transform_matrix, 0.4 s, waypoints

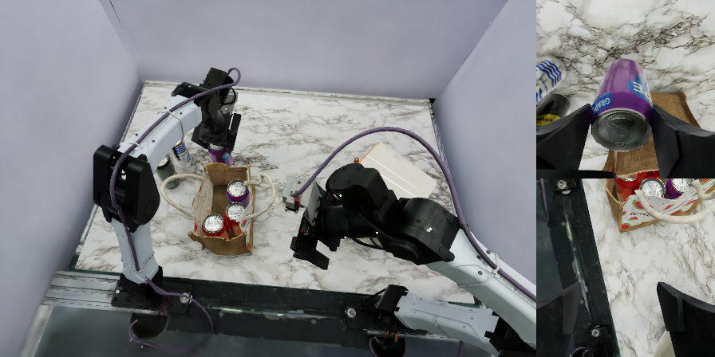R 120 -58 265, 14 72 -68, 98 -20 -1, 88. L 408 178 135, 34 -5 -94, -14 -99 0, 66. Camera -83 5 855, 48 2 -88, 8 -100 2
right matrix: 0.138 0.981 0.139 0.120 0.668 -0.196 0.718 -0.058 0.731 -0.006 -0.682 0.265; gripper: 0.088
left matrix: 0.930 -0.144 0.338 0.408 -0.135 -0.990 -0.050 0.178 0.342 0.001 -0.940 0.135; gripper: 0.066

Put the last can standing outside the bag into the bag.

right matrix: 0.140 0.980 0.138 0.120 0.668 -0.196 0.717 -0.058 0.730 -0.009 -0.683 0.265; gripper: 0.089
left matrix: 0.809 -0.464 0.361 0.399 -0.429 -0.886 -0.178 0.175 0.402 -0.011 -0.915 0.257; gripper: 0.025
